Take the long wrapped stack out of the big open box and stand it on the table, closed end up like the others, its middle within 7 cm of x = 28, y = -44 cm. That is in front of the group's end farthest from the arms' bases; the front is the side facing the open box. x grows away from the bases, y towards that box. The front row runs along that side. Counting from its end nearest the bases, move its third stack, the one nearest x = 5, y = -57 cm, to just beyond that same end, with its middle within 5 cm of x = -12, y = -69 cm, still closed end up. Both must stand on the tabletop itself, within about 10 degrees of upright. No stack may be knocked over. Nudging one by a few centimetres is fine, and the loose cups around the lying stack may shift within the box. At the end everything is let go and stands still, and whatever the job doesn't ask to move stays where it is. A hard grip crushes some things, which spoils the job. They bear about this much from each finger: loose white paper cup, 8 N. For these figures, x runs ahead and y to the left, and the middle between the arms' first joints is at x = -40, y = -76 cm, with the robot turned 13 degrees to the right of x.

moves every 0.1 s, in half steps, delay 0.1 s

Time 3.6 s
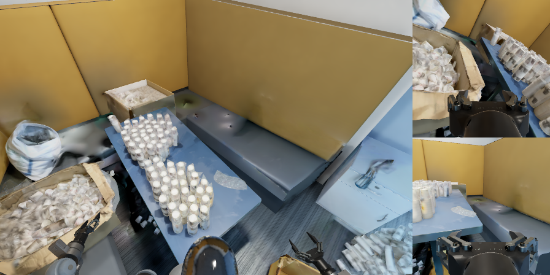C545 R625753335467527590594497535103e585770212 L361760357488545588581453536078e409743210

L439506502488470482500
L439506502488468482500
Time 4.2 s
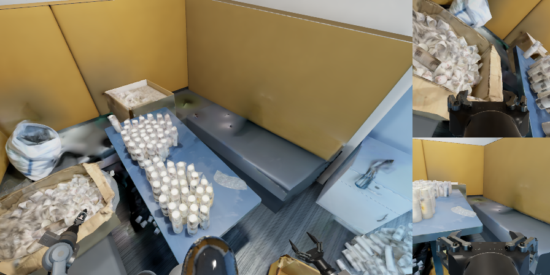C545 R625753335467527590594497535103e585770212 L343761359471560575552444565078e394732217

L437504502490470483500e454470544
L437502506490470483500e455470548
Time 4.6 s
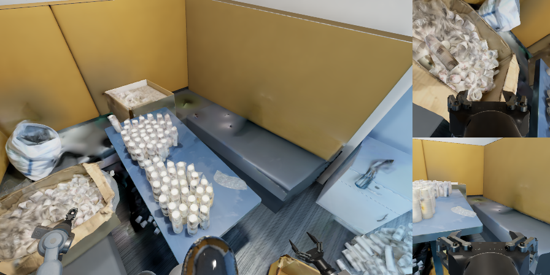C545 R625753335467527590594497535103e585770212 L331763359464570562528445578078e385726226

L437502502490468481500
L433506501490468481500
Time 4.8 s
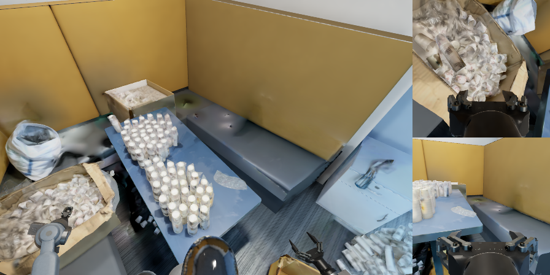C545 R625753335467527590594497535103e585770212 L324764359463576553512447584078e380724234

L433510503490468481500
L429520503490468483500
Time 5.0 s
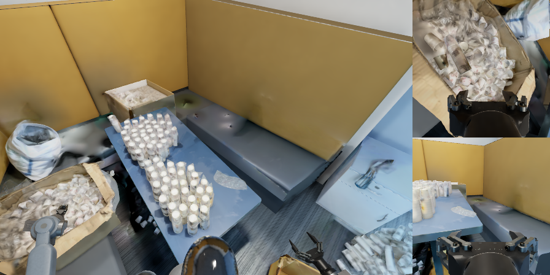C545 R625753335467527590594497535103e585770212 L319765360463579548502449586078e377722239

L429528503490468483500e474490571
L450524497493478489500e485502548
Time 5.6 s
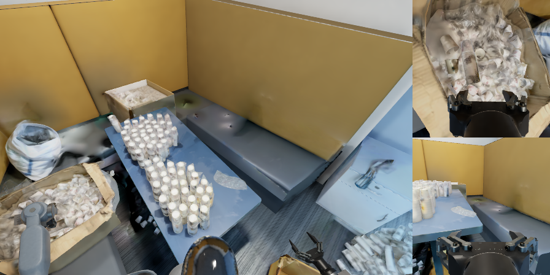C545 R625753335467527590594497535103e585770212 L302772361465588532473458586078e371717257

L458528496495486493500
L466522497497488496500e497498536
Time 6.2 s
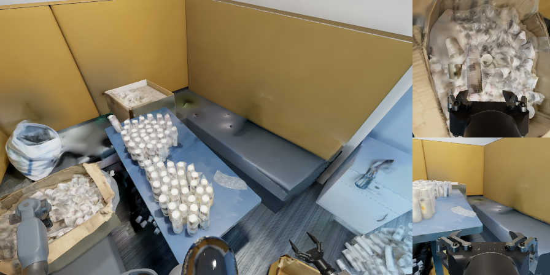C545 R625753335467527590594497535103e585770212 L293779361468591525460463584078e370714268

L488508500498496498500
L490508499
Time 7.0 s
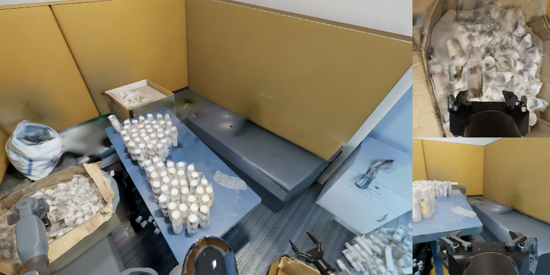C545 R625753335467527590594497535103e585770212 L290782361469592523456465583078e369712272

hold
L490516497500500498500
L483532494503500496500
L472554482503498496500
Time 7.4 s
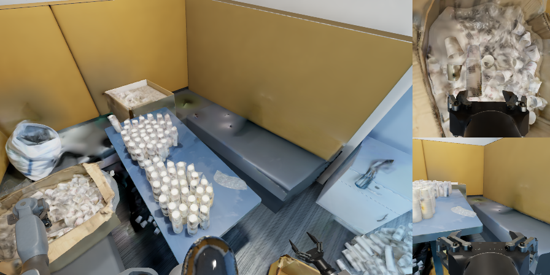C545 R625753335467527590594497535103e585770212 L289783362470592524457465583078e369712273

L472564484505496495500
L482544487503496496500
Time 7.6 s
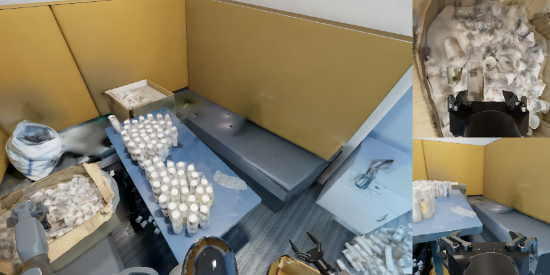C545 R625753335467527590594497535103e585770212 L286789360471593525456464582078e370713275

L485544492503498496500
L486554498e507538521
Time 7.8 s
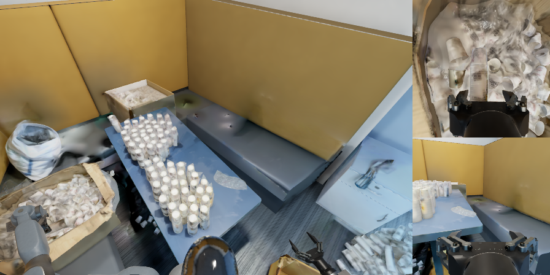C545 R625753335467527590594497535103e585770212 L284794359472593525455464582078e370716276

L487554492
L494544503
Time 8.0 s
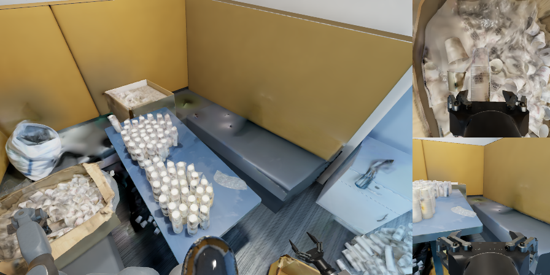C545 R625753335467527590594497535103e585770212 L283801358473593525455465582078e371720279

L491536505
L496540501502500498500e515548522
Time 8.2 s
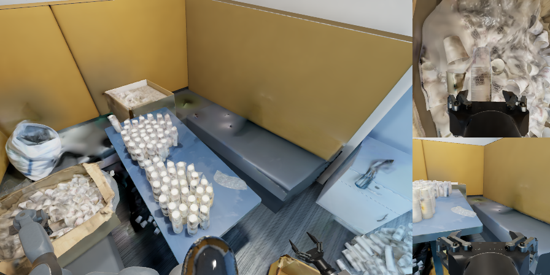C545 R625753335467527590594497535103e585770212 L282805359473593526455464582078e372724281

L498530502e513544520
L501522508
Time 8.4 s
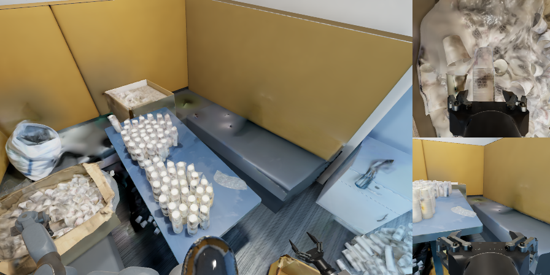C545 R625753335467527590594497535103e585770212 L281807359473593526455464582078e373727283

L497516506
L496516503
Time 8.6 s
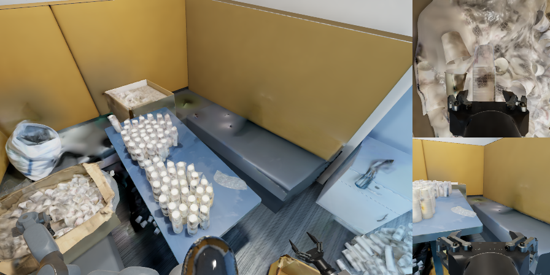C545 R625753335467527590594497535103e585770212 L281809360473593527455463581078e374729284

L498516502
L498514502
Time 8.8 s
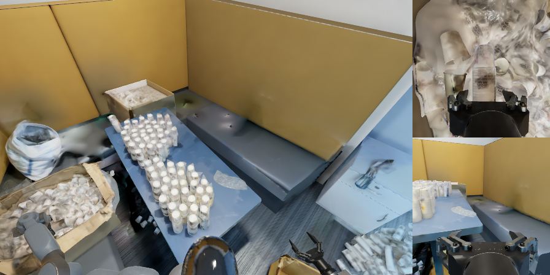C545 R625753335467527590594497535103e585770212 L281811360473593527455463581078e374730286

L498514502
L500516502
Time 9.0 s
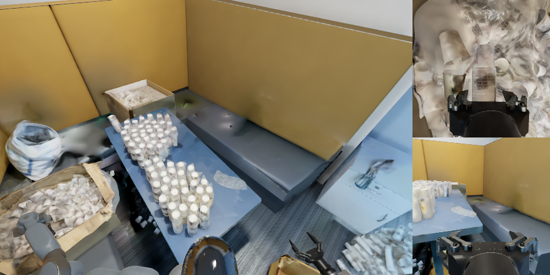C545 R625753335467527590594497535103e585770212 L280811360473593527455463581078e375730287

L500514502
L500508500
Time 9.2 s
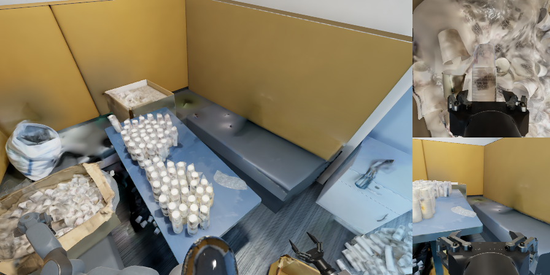C545 R625753335467527590594497535103e585770212 L280813361473593527455463581078e375730289

hold
hold
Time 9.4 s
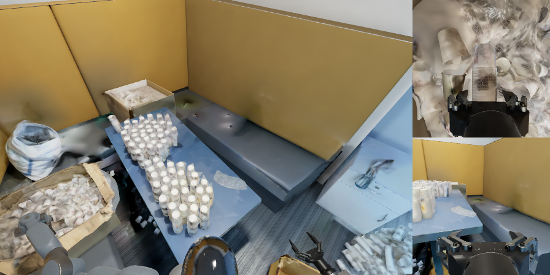C545 R625753335467527590594497535103e585770212 L280813361473593527454463581078e375731289

hold
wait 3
L502502500500500500460
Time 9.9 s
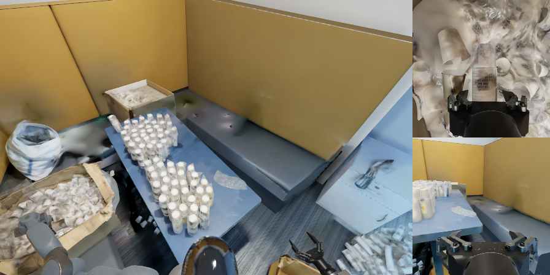C545 R625753335467527590594497535103e585770212 L280813361473593527454463581078e375731289

L502502500500500500460
L500500500500498500464
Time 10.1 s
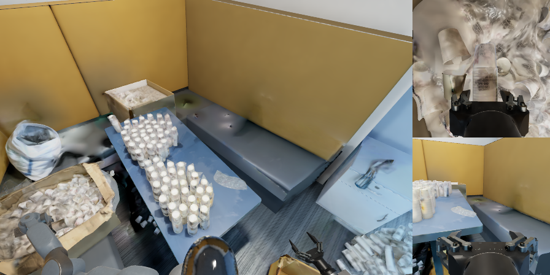C545 R625753335467527590594497535103e585770212 L280813361473593527455464581060e375731289

L500498500500498500481
L500500502500500500481
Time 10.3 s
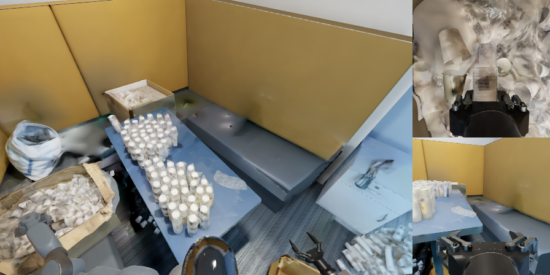C545 R625753335467527590594497535103e585770212 L280814360473593526454464581051e375731289

L500500502500500500481
hold
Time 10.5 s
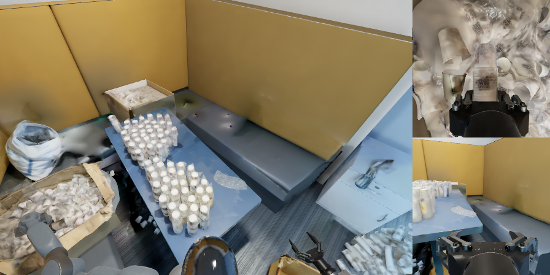C545 R625753335467527590594497535103e585770212 L280813361473593527454464581051e375731290

hold
hold
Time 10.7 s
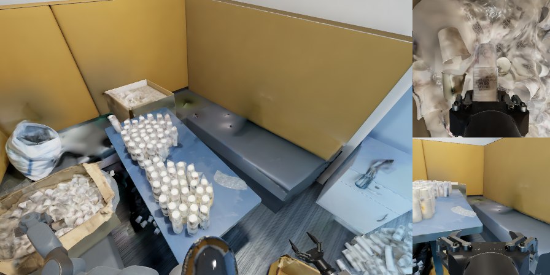C545 R625753335467527590594497535103e585770212 L280813361473593527454464581051e375731290

hold
L500482498
L500462498
L497434504502502502490
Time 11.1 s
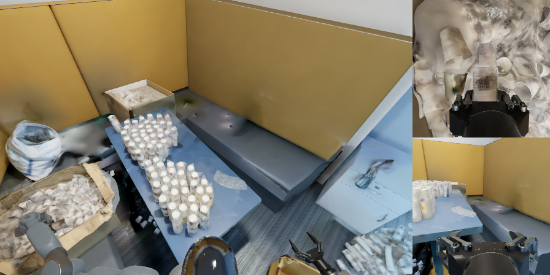C545 R625753335467527590594497535103e585770212 L281812360474593526454464581051e375730288

L501422506503506504490
L507406509507510511490
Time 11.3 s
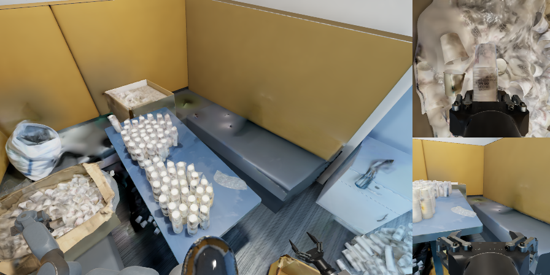C545 R625753335467527590594497535103e585770212 L281805360474593527454463581051e373727285

L513396510506514515490e495502431
L524388517507522521490e507536432
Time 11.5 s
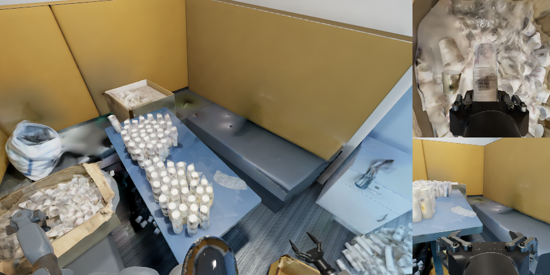C545 R625753335467527590594497535103e585770212 L281796360471591529458460582051e372725278

L533380529515526522490
L542396530517526526490
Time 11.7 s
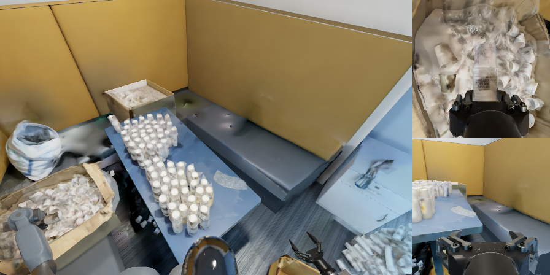C545 R625753335467527590594497535103e585770212 L283785362467588534467455583051e373729272

L548412533517526526490
L560440532515528524490
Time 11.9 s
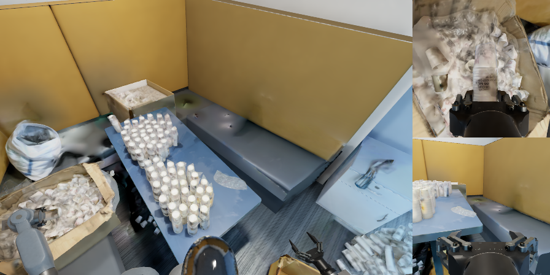C545 R625753335467527590594497535103e585770212 L289774364462581544482447583051e376736265

L562452535515526526490
L547474524510516517490
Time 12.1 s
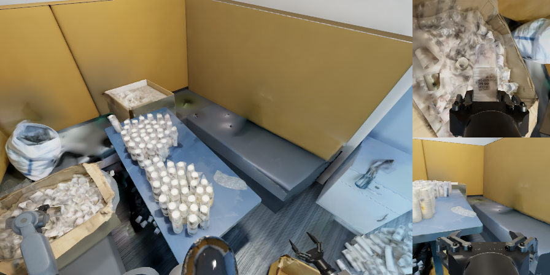C545 R625753335467527590594497535103e585770212 L293770367459577550491443581051e377740261

L551480525510516515490e515516462
L559480528511520520490e521520452
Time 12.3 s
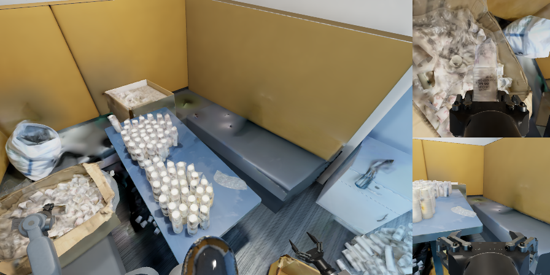C545 R625753335467527590594497535103e585770212 L298768369458572555499439579051e380743257

L552492519508518517490
L555486526510518517490
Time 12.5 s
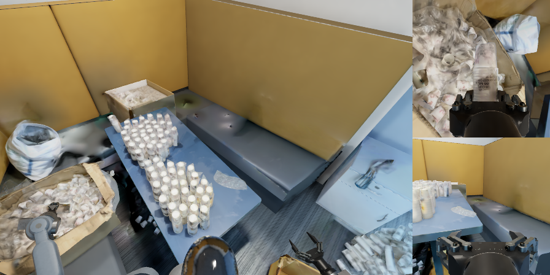C545 R625753335467527590594497535103e585770212 L303767371457567560508437577051e382745253

L563484529511520522490
L557492524508518517490
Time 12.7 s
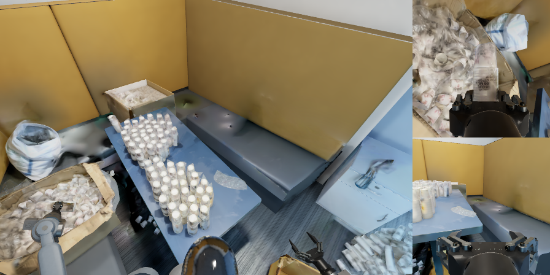C545 R625753335467527590594497535103e585770212 L308766374456562565517435574051e384748249

L559492524508518515490e513502465
L563488529511520520490e515500460
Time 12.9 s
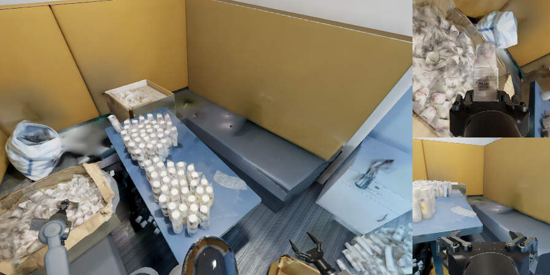C545 R625753335467527590594497535103e585770212 L314765376457557570526434570051e387749246

L554496521508516517490
L556496522508518517490
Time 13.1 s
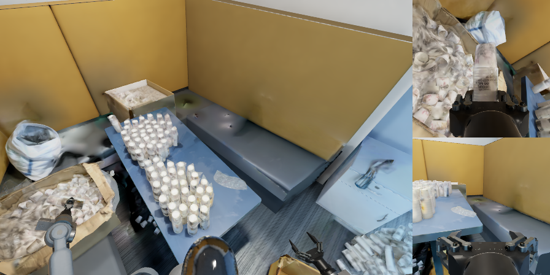C545 R625753335467527590594497535103e585770212 L320764379458551575535433566051e388750242

L563488527510520519490
L556496520506516515490
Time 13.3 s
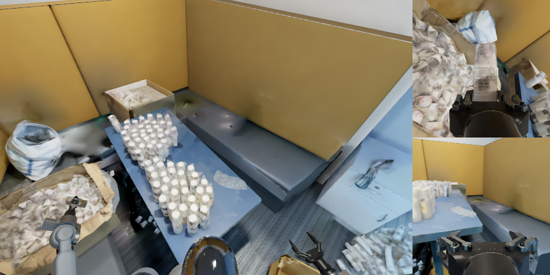C545 R625753335467527590594497535103e585770212 L325763381459546579544434561051e390750240

L556492522510516515490
L563490527511520520490
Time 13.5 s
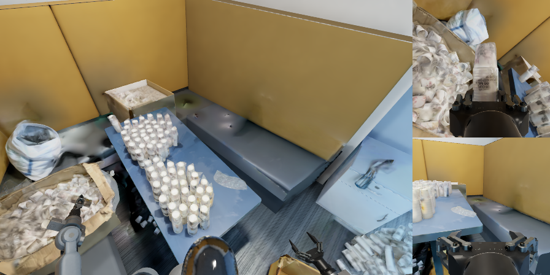C545 R625753335467527590594497535103e585770212 L331762383461541583551435556051e391751238

L554498521508516515490e506496483
L554492521508516515490
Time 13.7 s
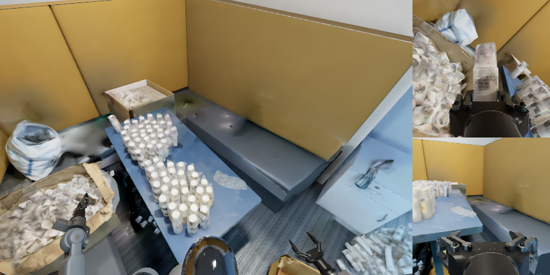C545 R625753335467527590594497535103e585770212 L337761386464535586559437550051e393752236

L561492524510520519490
L554496519508518515490
